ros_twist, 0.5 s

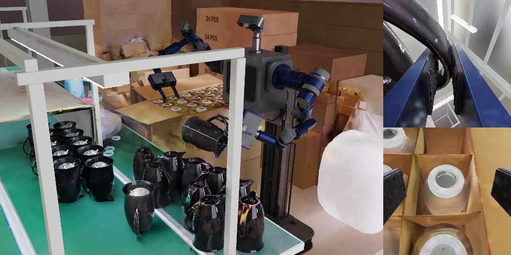R 165 -532 315, 0 78 -63, 100 -2 -1, 79. L 347 175 413, 80 -41 44, -50 -3 87, 11. Camera 1330 1418 946, -52 -78 -34, -83 56 0

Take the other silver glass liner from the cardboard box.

right_twist: {linear: {x: -0.003, y: -0.009, z: -0.003}, angular: {x: 0.05, y: -0.04, z: 0.03}}
right_gripper: {position: 0.080}
left_twist: {linear: {x: -0.004, y: 0.009, z: -0.001}, angular: {x: -0.05, y: 0.03, z: 0.04}}
left_gripper: {position: 0.000}
